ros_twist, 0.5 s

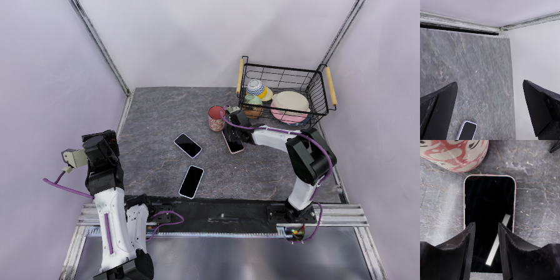R 377 -75 49, 62 23 -75, 33 -94 -2, 30. L 229 429 242, 65 64 -41, 59 -8 80, 84. Camera -111 14 854, 50 3 -87, 1 -100 -3

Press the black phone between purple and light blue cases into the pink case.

right_twist: {linear: {x: -0.004, y: -0.005, z: -0.017}, angular: {x: 0.00, y: 0.00, z: 0.00}}
right_gripper: {position: 0.030}
left_twist: {linear: {x: 0.000, y: 0.000, z: 0.000}, angular: {x: 0.00, y: 0.00, z: 0.00}}
left_gripper: {position: 0.085}
